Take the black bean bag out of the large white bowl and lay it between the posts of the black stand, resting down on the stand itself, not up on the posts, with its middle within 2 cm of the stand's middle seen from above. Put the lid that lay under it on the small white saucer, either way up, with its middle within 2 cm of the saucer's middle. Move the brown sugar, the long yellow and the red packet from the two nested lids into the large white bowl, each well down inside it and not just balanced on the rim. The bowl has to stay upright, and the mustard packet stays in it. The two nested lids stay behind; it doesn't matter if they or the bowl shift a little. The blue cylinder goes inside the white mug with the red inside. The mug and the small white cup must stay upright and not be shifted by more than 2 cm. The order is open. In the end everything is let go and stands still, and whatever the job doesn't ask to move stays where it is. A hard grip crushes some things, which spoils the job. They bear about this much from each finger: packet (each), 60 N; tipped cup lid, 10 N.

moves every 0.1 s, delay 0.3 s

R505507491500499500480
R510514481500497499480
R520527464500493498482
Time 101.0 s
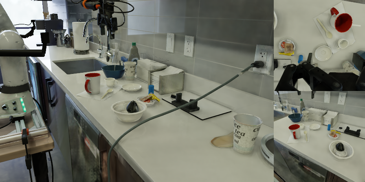C519 R462537547499599516441486580089e346457511

R529538450500490496493
R535546439500486495500
R538551434500483494500
R539552433500480493500
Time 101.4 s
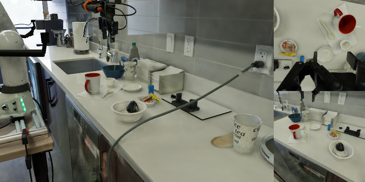C519 R466542540499599517438486577069e349457511

R540551435500479493500
R541552437501478492500
R543551438500478492500
R545553438500479493500
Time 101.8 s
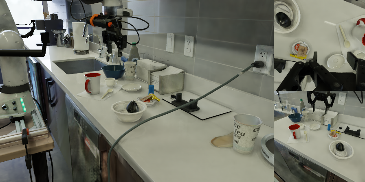C519 R475558519502599517424490564069e359457513

R546556438499480493500
R543559444498483494500
R539562451497486495500
R529555467497491497500
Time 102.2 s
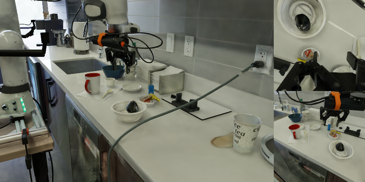C519 R484573502505598521412495547069e375459518

R523546481498494498500
R517527492499497498500
R515511498500498498500
R513500499500499497500
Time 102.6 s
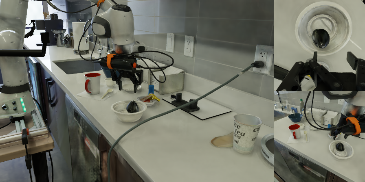C519 R490591489505598519408498538069e392466523

R511495499501499497500
R510495499501499497500
R508496499501499497500
R506497500
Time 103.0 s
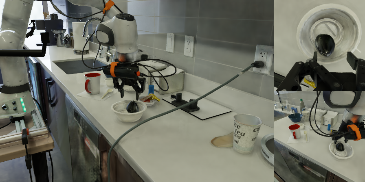C519 R491595489505598518407498537069e397469524

R504499500
R502500500
hold
hold
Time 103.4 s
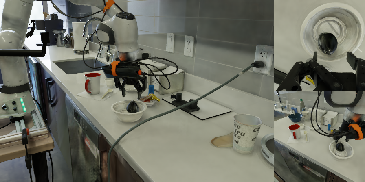C519 R493594489507598519407499536069e397469524

hold
R500511500500495500500
R499521499500490500500
R499531498500491501500
R500537497499494501500
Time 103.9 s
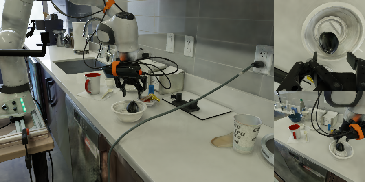C519 R494594489507598519406500535069e398469524

R501533497499497501500
R502525497
R503518498
R503512498
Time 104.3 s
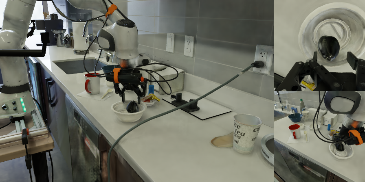C519 R493603489505598520404500528069e402472524

R503507499
R502503499
R502501499500500500460
R502500499500500500460
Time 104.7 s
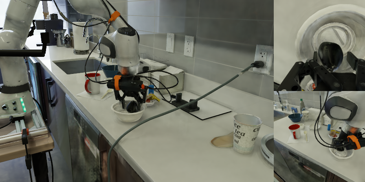C519 R493608489505598520404499527069e405475524

R501500499500500500460
R501501499500500500460
R499501500500500500460
R499501500500500500460
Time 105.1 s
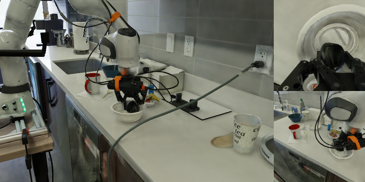C519 R493608489505598520404500527046e406475524

R499501500500500500460
hold
hold
hold
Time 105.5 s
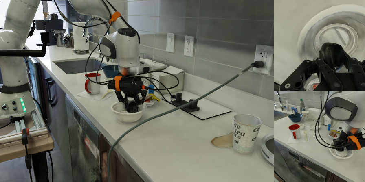C519 R494608489505598520404500527046e405475524

hold
R499488500
R499475500
R507453503500503500490
R515433507500506501490
R534429518501520501490
R550434527501532501490
R558454532501542502490
R560472531500547504490
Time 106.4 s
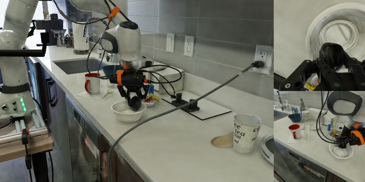C519 R499596489508598519406502533046e403473525

R561487528499550505490
R563496523499551504490
R567500521498552503490
R570501520498552502490
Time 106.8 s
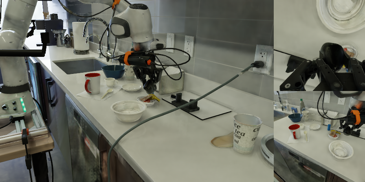C519 R517584499516597516428500570046e404474529

R576502521497552501490
R580502523497551501490
R573506522498543502490
R565509520498534502490
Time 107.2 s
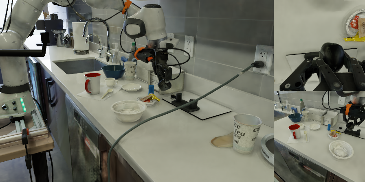C519 R535585507520598508472498596046e414485536

R546515512497522502490
R529518503497514502490
R516511498498508502490
R508501497498505501490
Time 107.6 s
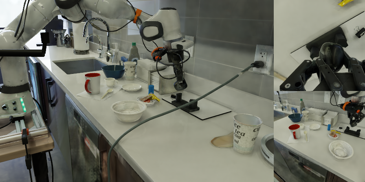C519 R554589514521598500509498600046e423500539

R504492498499504501490
R502487499499503501490
R501486500499503501490
R500488500499503501490
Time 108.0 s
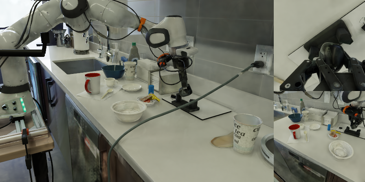C519 R557595514521598498513499599046e428508539

R500490500
R499495500
R499499500
R498501500
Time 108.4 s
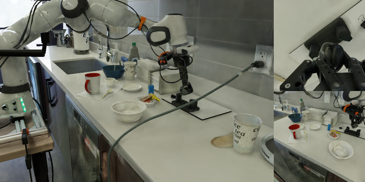C519 R558592514521598498515499599046e428508539

R499502500
R499501499
hold
R499500498
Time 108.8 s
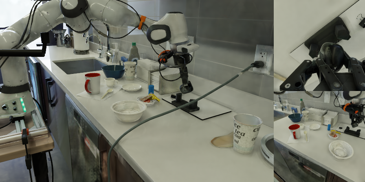C519 R558592514520598497516500599046e428508539

hold
hold
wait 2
R502509499
R504519499501502500490
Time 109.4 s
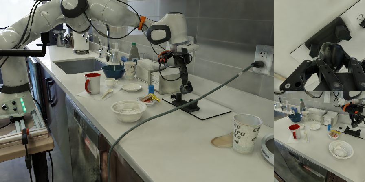C519 R558592514520598496516500599046e428508539

R504529499
R505535499
R508531500
R509524501
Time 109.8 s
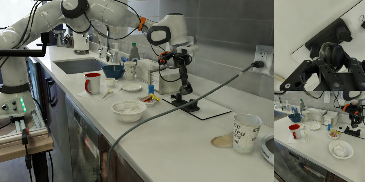C519 R557595513518598496517501599046e428510539

R510516502502500497490
R510511503502500497490
R510506504503500497490
R509504504503500497490
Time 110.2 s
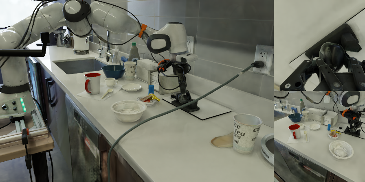C519 R556604512517598494517503598046e429513539

R509504504503501497520
R509504504503501497520
R509504504503500497520
R509504504503500497512
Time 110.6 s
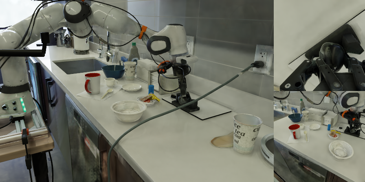C519 R556605513517598494517503598046e430514539

R507503503503500498500
R505502501
R503500501
R502499501
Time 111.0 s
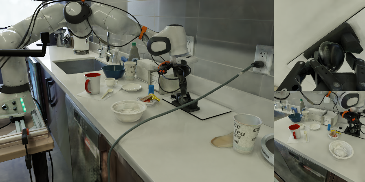C519 R558606513519598495518501598065e430515539

hold
hold
hold
hold
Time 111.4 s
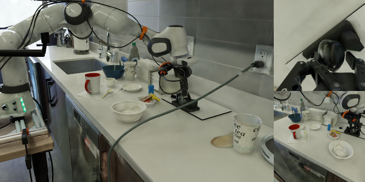C519 R559606513520598496518500598065e430516538

R498488500
R498476500
R491461496499500501500
R482449492499502502500
R457450481499507505460
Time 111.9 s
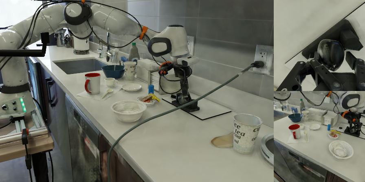C519 R560605514520598497518500598065e430514538

R433456473498512509460
R412470467498519512460
R400481466498524514469
R394490467498527515479
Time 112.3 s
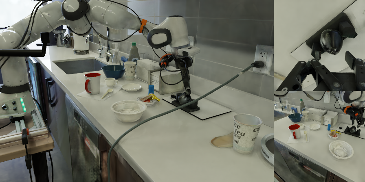C519 R557592509521598494521501598052e427507539

R391496468498529515490
R392498468498531515500
R392499468498531515500
R394500469498531514500
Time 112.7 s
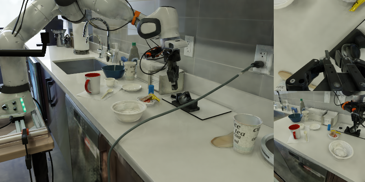C519 R535587498509599487543508590020e419494544

R396501469498530514500
R400504471499527512500
R404507473499524511500
R420514482500518509500
